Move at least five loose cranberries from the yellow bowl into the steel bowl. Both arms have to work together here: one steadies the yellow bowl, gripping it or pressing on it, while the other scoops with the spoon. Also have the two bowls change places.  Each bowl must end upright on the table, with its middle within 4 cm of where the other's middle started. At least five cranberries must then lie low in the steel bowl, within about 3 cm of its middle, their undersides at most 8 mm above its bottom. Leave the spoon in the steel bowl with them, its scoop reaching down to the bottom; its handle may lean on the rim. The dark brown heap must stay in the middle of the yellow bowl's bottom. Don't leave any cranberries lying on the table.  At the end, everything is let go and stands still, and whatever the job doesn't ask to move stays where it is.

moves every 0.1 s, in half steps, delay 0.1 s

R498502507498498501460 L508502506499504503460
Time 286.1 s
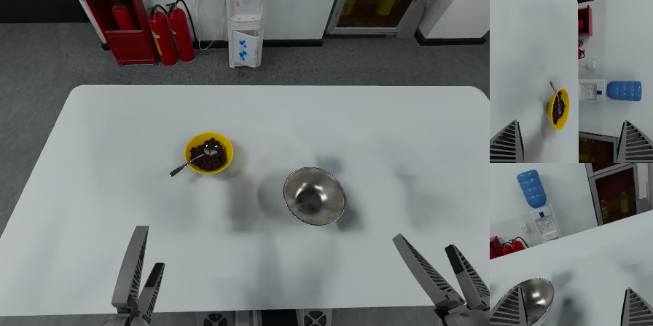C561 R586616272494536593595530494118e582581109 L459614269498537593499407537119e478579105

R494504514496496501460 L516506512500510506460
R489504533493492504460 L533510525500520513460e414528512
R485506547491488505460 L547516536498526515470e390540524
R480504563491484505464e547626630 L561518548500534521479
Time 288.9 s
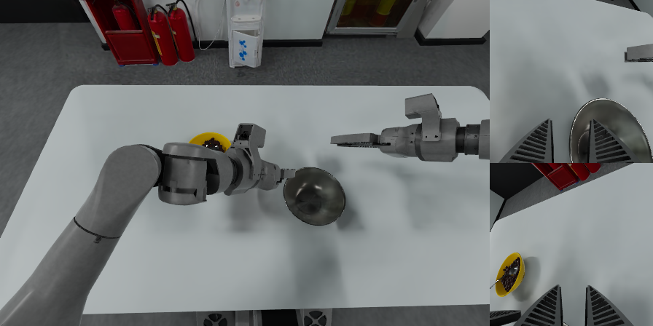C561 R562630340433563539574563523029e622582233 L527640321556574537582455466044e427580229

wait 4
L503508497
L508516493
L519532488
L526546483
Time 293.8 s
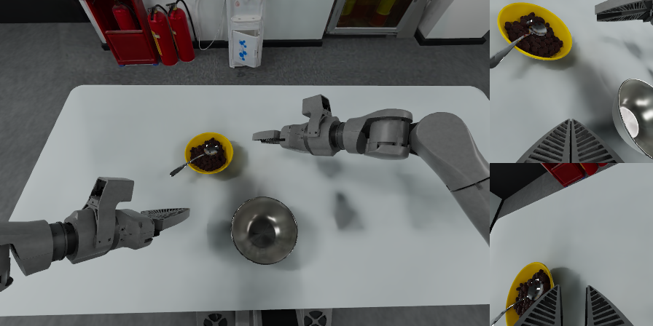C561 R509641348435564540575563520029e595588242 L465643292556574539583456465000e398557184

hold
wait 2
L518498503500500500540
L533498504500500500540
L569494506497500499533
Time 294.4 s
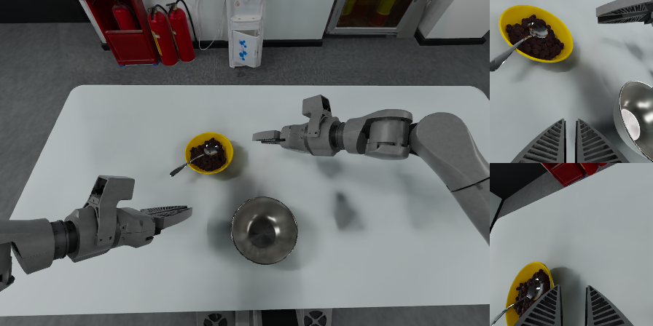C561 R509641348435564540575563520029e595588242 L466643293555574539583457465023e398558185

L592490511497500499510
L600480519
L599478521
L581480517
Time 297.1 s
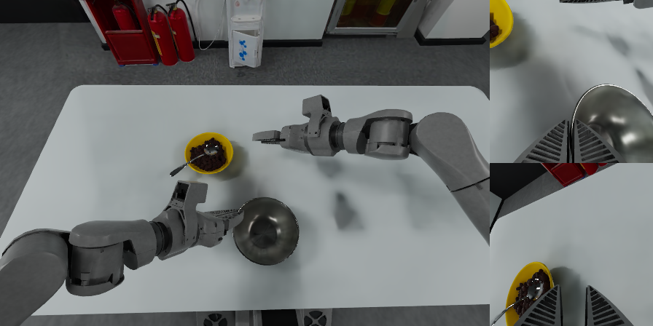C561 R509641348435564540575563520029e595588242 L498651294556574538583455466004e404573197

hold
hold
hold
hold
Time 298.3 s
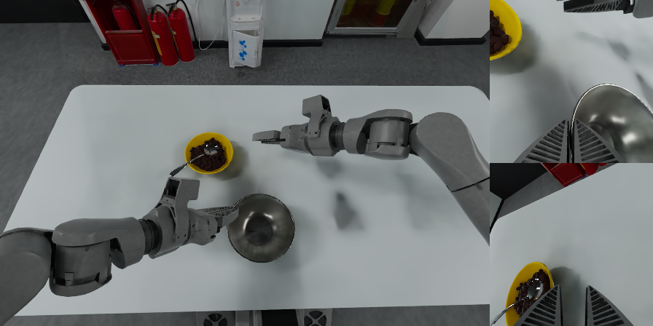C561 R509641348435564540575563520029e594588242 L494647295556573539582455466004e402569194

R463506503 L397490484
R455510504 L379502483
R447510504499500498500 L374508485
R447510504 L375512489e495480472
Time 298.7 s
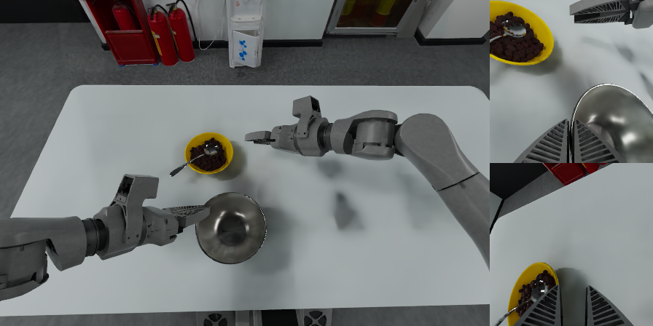C561 R502643349435564540575563520029e590587243 L474643293557573539582455465004e399558188

R459506504 L377510496e498496482
R471506503 L389510493
R486504502 L403504499
R494500500 L414498508
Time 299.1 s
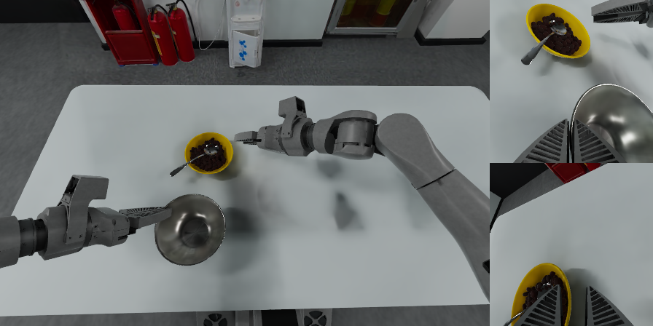C561 R495644349435565540575563519029e585587244 L450644293556574537582454466004e398554185

R498500501 L441498506e501510502
L459492511e500522500
L489494504
L497496503
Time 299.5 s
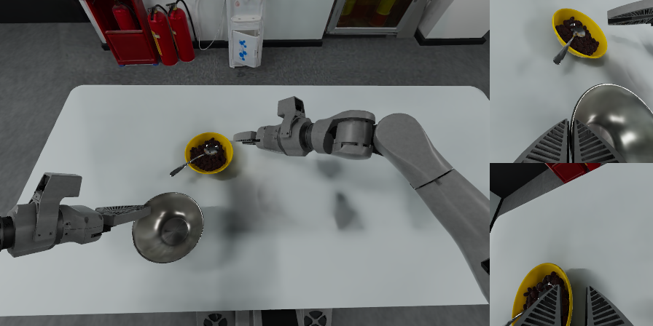C561 R495644349435565540575563519029e584586244 L439644294556574538583455466004e398554185

hold
hold
hold
hold
hold
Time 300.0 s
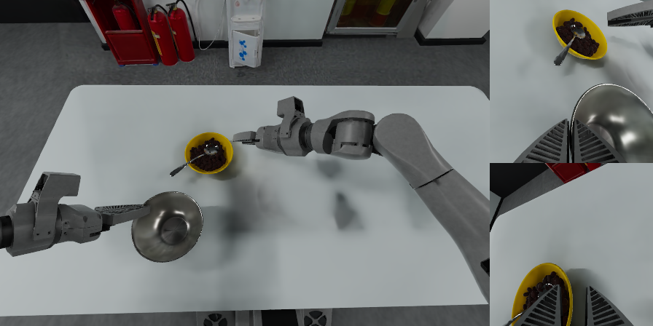C561 R495644349435565540575563520029e584586244 L439644294556574538583455466004e398554186

hold
R494506500
R487514498
R473526494
R465538490
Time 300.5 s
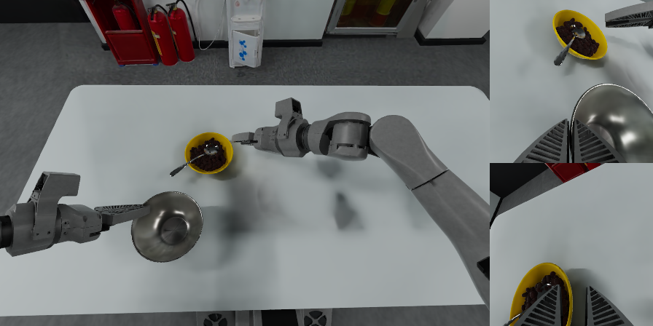C561 R493646350436565540576562520029e583587244 L439644294556574538583455466004e398554186

R467538487
R474534489
R483524493
R487516493
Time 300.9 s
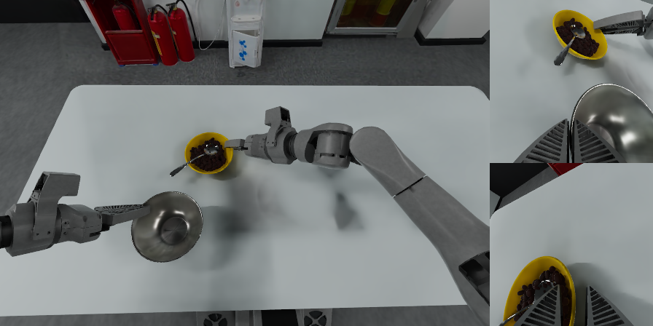C561 R487652348435565540575563520029e579588243 L439644294556574538583455466004e398554186

R494510495498502501471
R497506497498500501471
R501504497498500501490
hold
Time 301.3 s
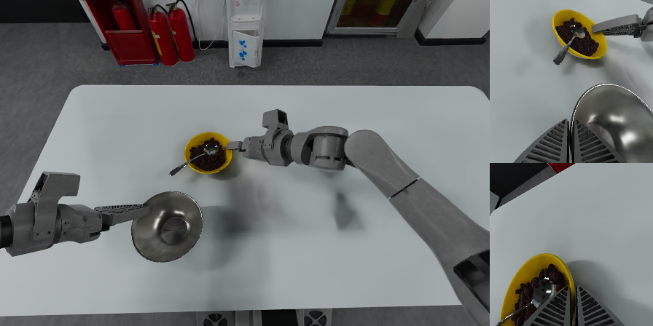C561 R486654348436565540575563519005e578588243 L439644294556574538583455466004e398554186

R499502496
R499502496
R499502496
R499502496
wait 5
R502496499
R502494499
R508488498
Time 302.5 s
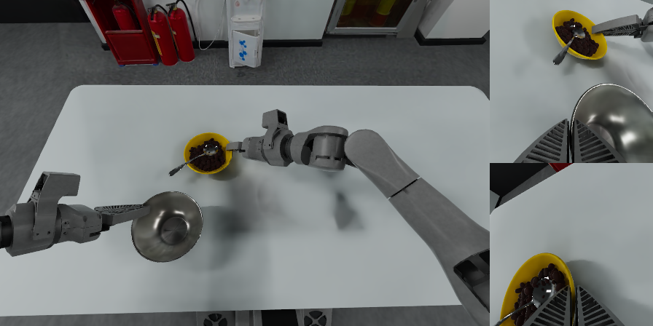C561 R486654347435565540575563519005e578588243 L439644294556574538583455466004e398554186

R516482497 Le501518496
R533480492 Le501520496
R550484484 L506498500
R572492475502500499496
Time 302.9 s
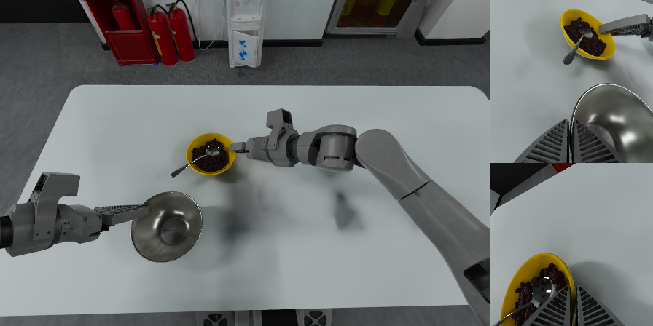C561 R490651345435565539575563519005e583590241 L439644294556574538583455466004e398556185

R587496469502498499496
R598500465
R602502464500500500496
R601504462500498500496 L504500513500498500496
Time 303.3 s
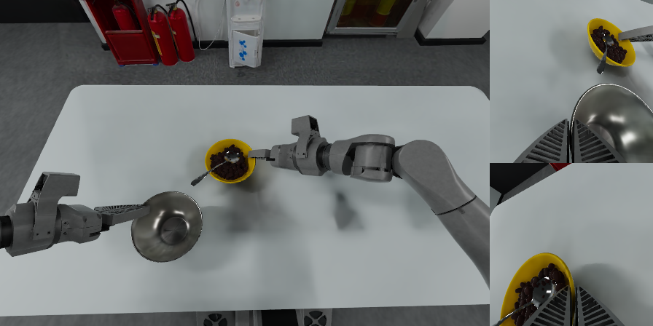C561 R506650338435565539575563521005e597594235 L439644294556574538583455466004e398556186

R601504460e568512456 L508502527500496500496
R599500461e563510453 L516500558500492500496
R595508456500498500496 L522498583500488500496
R597506455 L528486611504486499496
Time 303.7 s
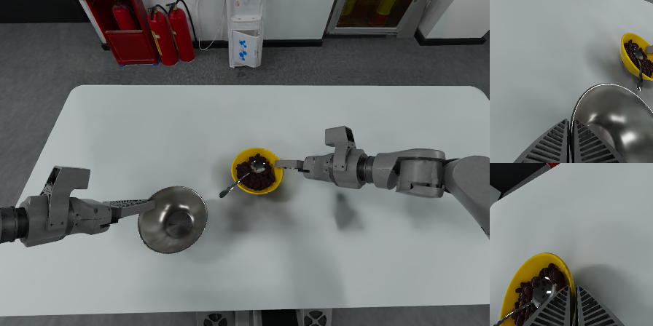C561 R525650330434565538575563522005e611596226 L441646300554575538584455470004e400560191

R598500459500498500496 L533486620504484499496
R598500459 L538488622504484499496
R598502459500498500496 L542490621503486497496e536510589
R591504463 L541492619501486497496e539496591
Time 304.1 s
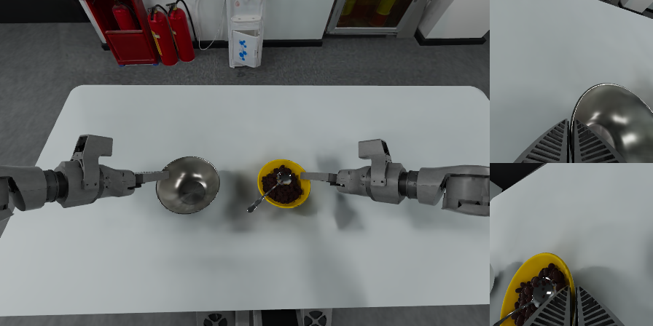C561 R544650321433565536574563523005e624594218 L447647322549575544587456479004e405568206

R586508467 L531482626504484499496
R564510476499498498496 L533488605506488498496
R549512483 L530502583504490499496
R527510494 L519514553502494499496
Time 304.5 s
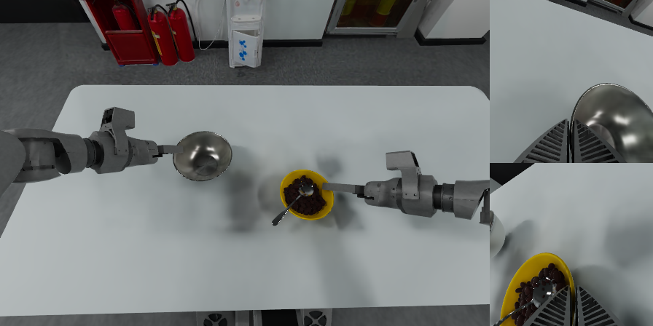C561 R558652315433565535574563524005e633590211 L453648342545575549589456487004e413567222

R515512500 L511520530e514486525
R506504506 L502518514e504486511
R502502506 L493506511
R502500506 L495502506500496500536
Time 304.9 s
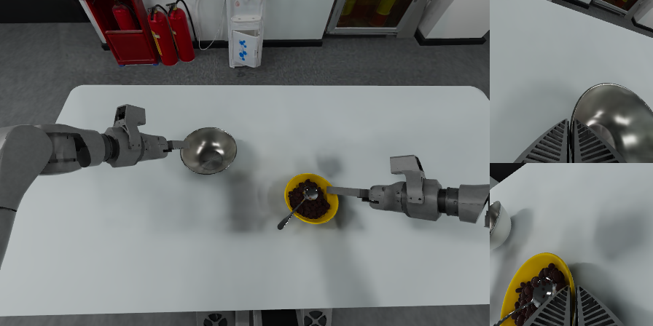C561 R561654314433566534574563524005e634589209 L455652347544574550589456488004e417566227

R502500506 L499502503499498498536
R502498506 L501504497499500498526
R502498506 L499504498500500500505
R502498506
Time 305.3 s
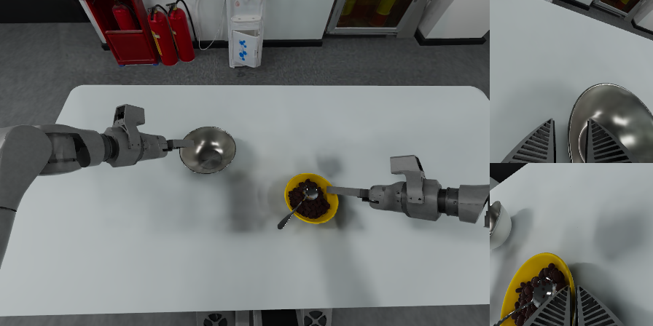C561 R561654314433566534574563524005e634589209 L455652348544574550588455489038e417566227

R501498504
hold
hold
hold
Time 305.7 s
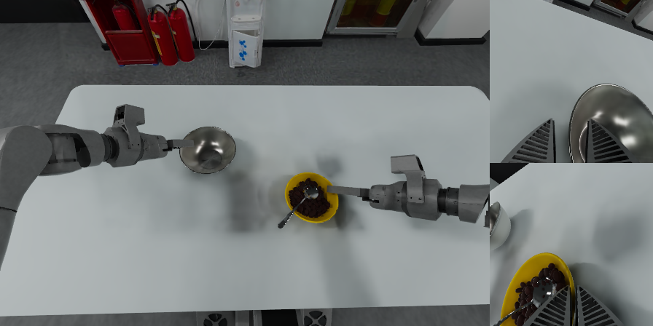C561 R561654314433565535574563524005e634589209 L455652348544574551589455489039e416566227

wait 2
L494488500
L490478501
L490464495
L495454491503504501500
L513456475506508505500
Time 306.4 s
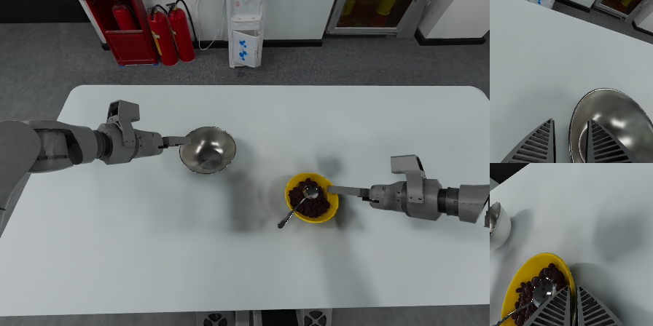C561 R561654314433565535574563524005e634589209 L453647348544574551589456488039e415565225

L529462459508510504500
L556488437511512507500e465516435
L573506425511514509500e465518427
L574512420512516511500
